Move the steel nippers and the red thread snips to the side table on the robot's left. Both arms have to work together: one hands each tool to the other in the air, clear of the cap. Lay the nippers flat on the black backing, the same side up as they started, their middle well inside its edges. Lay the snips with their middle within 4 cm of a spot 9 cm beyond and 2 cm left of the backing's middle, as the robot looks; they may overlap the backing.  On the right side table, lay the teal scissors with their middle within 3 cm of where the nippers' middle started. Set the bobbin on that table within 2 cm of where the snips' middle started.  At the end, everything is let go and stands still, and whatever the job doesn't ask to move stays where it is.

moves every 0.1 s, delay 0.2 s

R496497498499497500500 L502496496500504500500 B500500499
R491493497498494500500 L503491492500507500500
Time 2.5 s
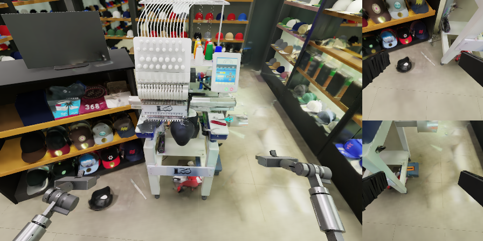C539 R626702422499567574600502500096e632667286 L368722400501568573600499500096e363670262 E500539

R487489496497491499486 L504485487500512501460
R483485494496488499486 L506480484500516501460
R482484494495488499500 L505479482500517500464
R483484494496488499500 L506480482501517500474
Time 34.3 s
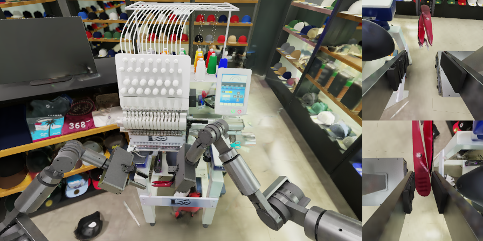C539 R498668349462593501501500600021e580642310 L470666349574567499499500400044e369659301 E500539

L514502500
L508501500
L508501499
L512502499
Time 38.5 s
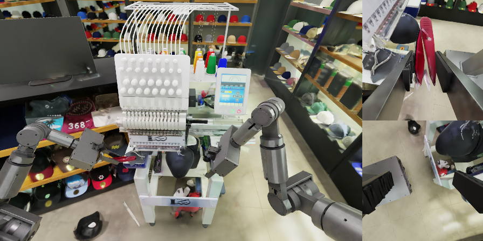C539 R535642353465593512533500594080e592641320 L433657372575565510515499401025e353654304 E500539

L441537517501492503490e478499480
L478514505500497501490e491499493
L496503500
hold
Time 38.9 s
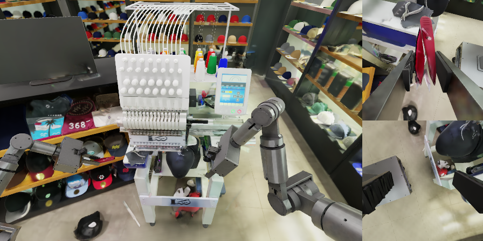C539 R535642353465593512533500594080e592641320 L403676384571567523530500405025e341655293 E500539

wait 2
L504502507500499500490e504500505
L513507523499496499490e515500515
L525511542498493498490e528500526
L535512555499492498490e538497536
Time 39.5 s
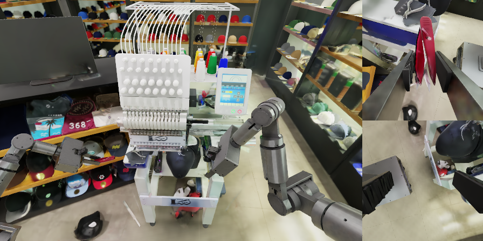C539 R535642353465593512533500594080e592641320 L403677385571567523531500405025e341655293 E500539

L542510560500492499490e543492540
L545507557500493500490e544487540
L542503550500495501490e541485537
L534499539501497502490e533485529
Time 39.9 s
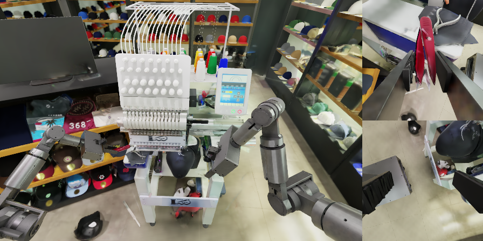C539 R535642353465593512534500594080e592641320 L419683411568566532544498410025e358652309 E500539

L521498523e519490516
L508498507e507497505
hold
hold
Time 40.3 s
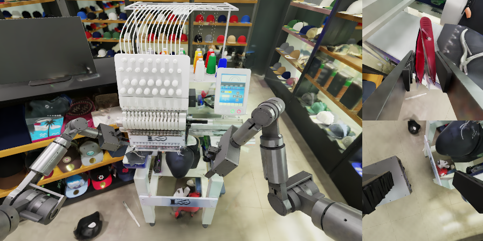C539 R535642353465593512534500594080e592641320 L431684425566567535547499412025e370647320 E500539

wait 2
L505504503500499500490
L509507506
L506504503
L505503503
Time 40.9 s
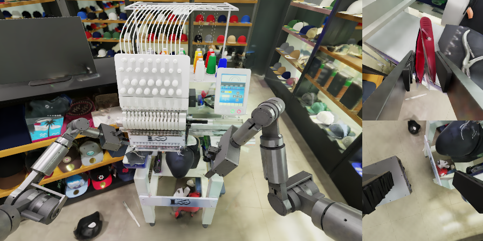C539 R535642353465593512533500594080e592641320 L432685426565567535548500412025e371647320 E500539

L508506505
L508505504
L505503503501500501490
L502502501501500501517
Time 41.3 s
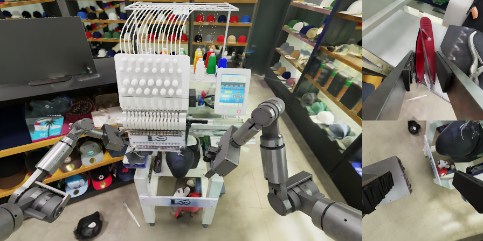C539 R535642353465593512533500594080e592641320 L435687428565567535548500412025e374646322 E500539

L501501500500500500517
L500501500500500500508
hold
hold
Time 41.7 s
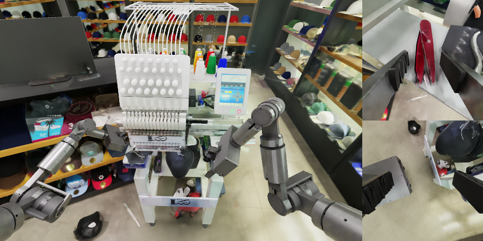C539 R535642353465593512533500594080e592641320 L436688428565567536548501412042e374646322 E500539

hold
L490492494
L481484489
L472478482500499500540
L467474475500499500540
L466474473500500500529
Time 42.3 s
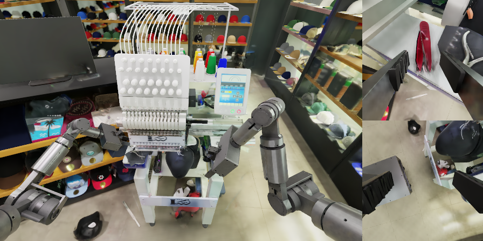C539 R535642353465593512534500594080e592641320 L431682425565567536548501412054e370648319 E500539

L466473473500500500514
L466473474
L466473473
L472478477
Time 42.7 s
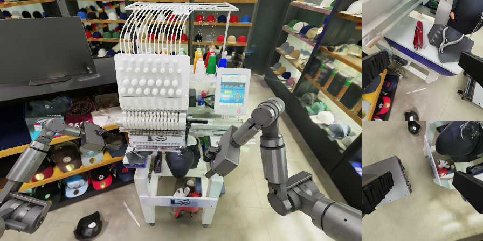C539 R535642353465593512533500594080e592641320 L416670412565567536548501412095e357650312 E500539

L478483483
L489491491
L497498499
hold
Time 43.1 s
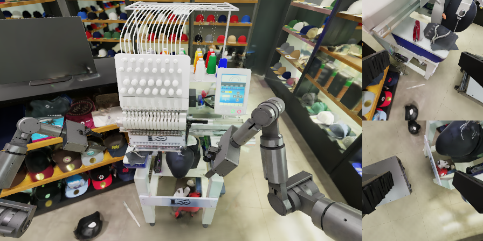C539 R535642353465593512534500594080e592641320 L406661404565567536548501412095e348650307 E500539

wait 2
R501503507500501500500e503501501
R506510525499504501500e511501505
R514518547498507502500e521502509
R525527566498509503500e529502512
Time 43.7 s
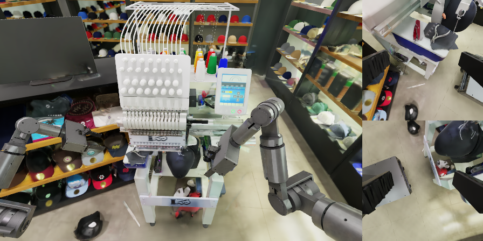C539 R535644356464593513535501594080e594642321 L405661403565567536548501413095e348650307 E500539

R538535579498512503500e537502513
R552542584498515503500e541500513
R565546583499516503500e543500511
R574547576500516502500e543498510
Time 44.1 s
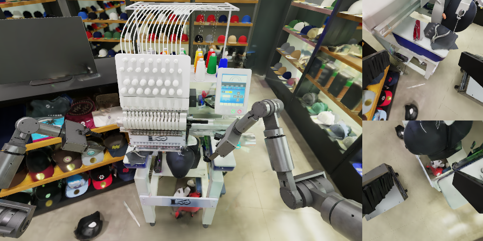C539 R548657387462591516550505586080e607642325 L405661403565567536548501413095e348650307 E500539

R577543565500515501500e540497508
R572538550500513500500e534496506
R557529534501510500500e526498503
R535518518501506500500e516499501
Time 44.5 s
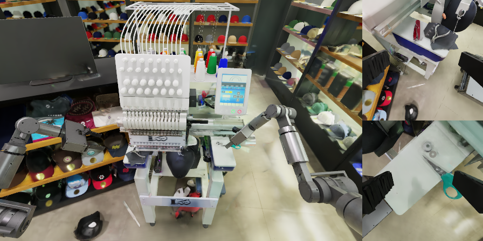C539 R575675417464590524567507574080e623642329 L405661403565567536548501413095e348650307 E500539

R513506506e506499501
R502501501
hold
hold
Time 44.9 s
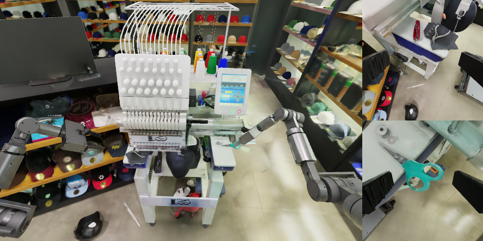C539 R591683427466590529574506567080e631641330 L405661403565567536548501413095e348650307 E500539

hold
R499505502496500496500
R497510505493500493500
R496506505495500496500
R497507503
R497510503
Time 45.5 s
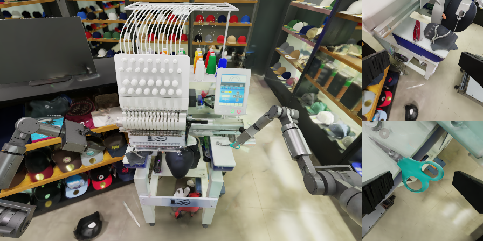C539 R591686428472593523574506566080e628637334 L405661403565567536548501413095e348650307 E500539

R497508502
R498505501
R499505501
R499503500500500500474
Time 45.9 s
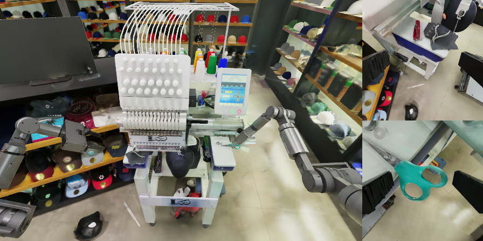C539 R589689429472593522575506566080e627635335 L405661403565567536548501413095e348650307 E500539

R500501500500500500474
R500501500500500500488
R500501500500500500489
R500501500500500500489
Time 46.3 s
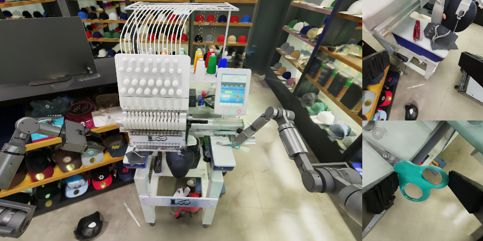C539 R589690429472593523575506566066e626635335 L405661403565567536548501413095e348650307 E500539

hold
R502495497
R503490494
R504484485
R506480475
R505490485
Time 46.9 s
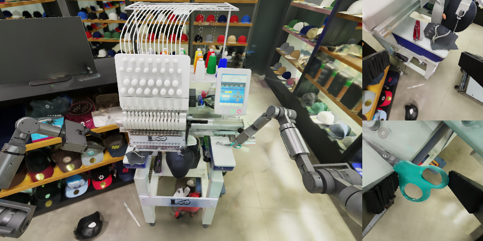C539 R590686427472593522574506566065e627636334 L405661403565567536548501413095e348650307 E500539

R502500498e496503497
Re494501499
hold
hold
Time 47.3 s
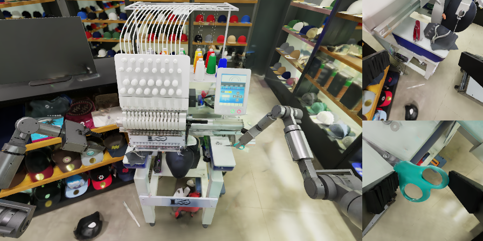C539 R592682422472593523575506566065e628640331 L405661403565567536548501413095e348650307 E500539

hold
hold
hold
hold
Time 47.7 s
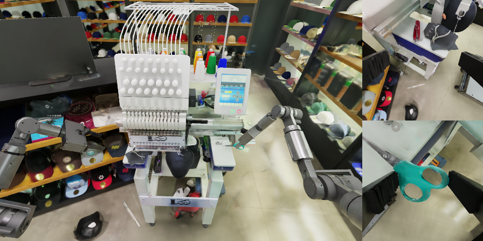C539 R591682422472593523575506566065e628640331 L405661403565567536548501413095e348650307 E500539

hold
R498501498e498501499
R494503495499503499490e494504496
R488505491499508498490e489507493
R483507486499511497490e484511489
R480508482498513497490e479513486
R476507479499516498490e476514483
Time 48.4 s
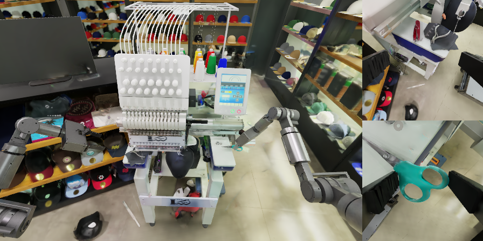C539 R588684419476594524580505559065e624642328 L405661403565567536548501413095e348650307 E500539

R475506476500518498490e476515479
R474504475500519499490e475514478
R475501474501520500490e474514477
R477499474502519501490e475513475
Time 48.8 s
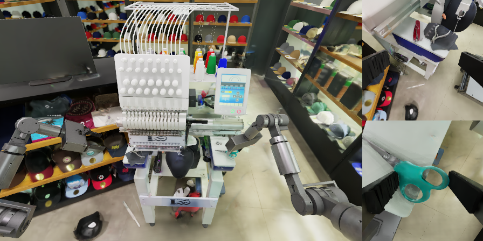C539 R578686409487595528593502536066e614648320 L405661403565567536548501413095e348650307 E500539

R480498476503518502490e478511476
R483496478503517503490e481509478
R486496481502514503490e484506482
R490497486501511502490e488504487
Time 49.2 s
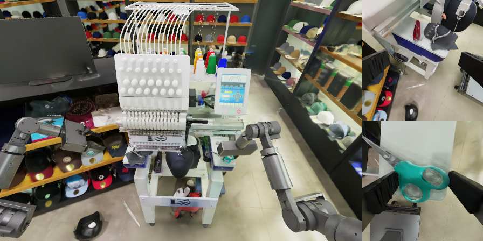C539 R570685399494594534600504506065e604653310 L405661403565567536548501413095e348650307 E500539

R494499492501506501490e493502493
R497500497e498501497
hold
hold
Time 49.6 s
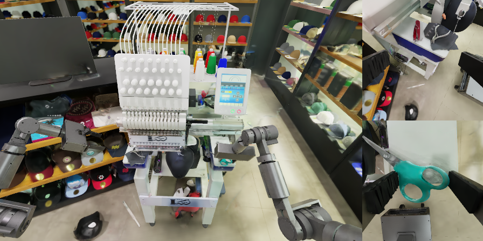C539 R566684394497593536600506493065e600655305 L405661403565567536548501413095e348650307 E500539

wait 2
R501505500
R501511500
R500510500
R500507500
R500503500499501500516
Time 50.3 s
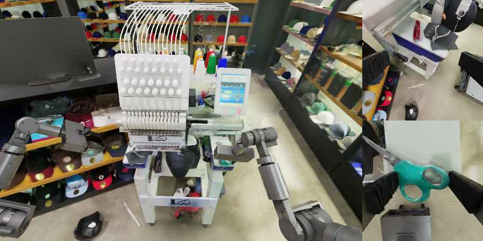C539 R566687394497593536600506493065e600656304 L405661403565567536548501413095e348650307 E500539

R500501500499501500516
R500500501500500500505
hold
hold
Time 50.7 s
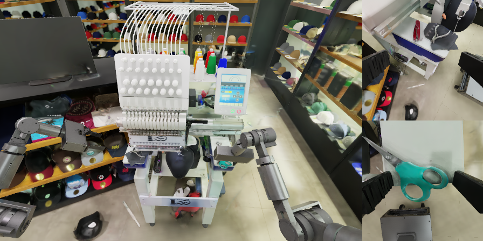C539 R566689394497593536600506492081e600656304 L405661403565567536548501413095e348650307 E500539

hold
R500490500
R500480500
R496475514500500500460
R492473527500500500460
R495484517501500500483
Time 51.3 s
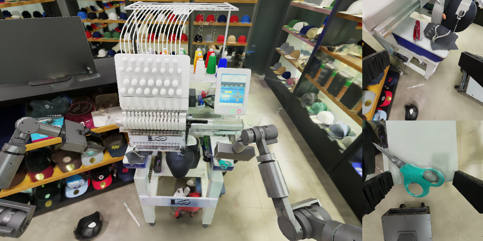C539 R566683395497594535600506492068e599654306 L405661403565567536548501413095e348650307 E500539

R499496504501499500494
hold
hold
hold
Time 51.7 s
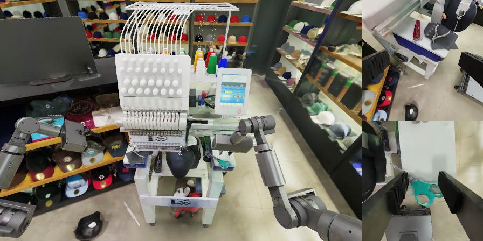C539 R564677400497593536600506493040e597649313 L405661403565567536548501413095e348650307 E500539

hold
R499501504e499498503
R498503517500501499500e498492510
R497504531e496484519
R496505540501501498500e495478524
R496505543501501497500e495473527
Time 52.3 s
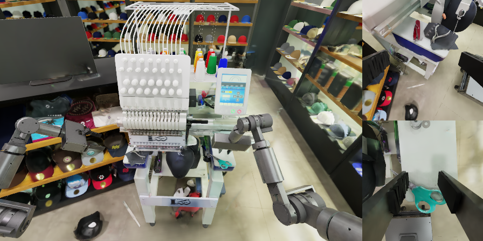C539 R564679406498593536600505492039e596646316 L405661403565567536548501413095e348650307 E500539

R497505540500501498500e496471527
R499504535500501498500e497473524
R500501527e497477518
R500500515501501499500e498487510
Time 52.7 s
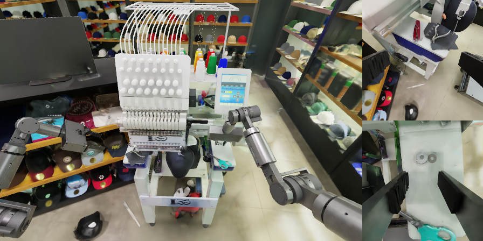C539 R562682423502593537600501491039e595636326 L405661403565567536548501413095e348650307 E500539

R499499505e500495504
hold
hold
hold
